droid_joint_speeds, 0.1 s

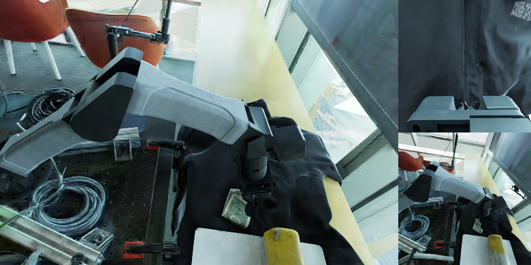R joints 5 142 122 -51 -4 -87, 558 18 33, 32 10 -94, 95 4 32, 10. Camera 359 -226 538, 7 67 -74, 99 4 13

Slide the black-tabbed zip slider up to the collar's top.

[0.16, 0.03, 0.08, 0.00, -0.25, 0.17, 0.90]
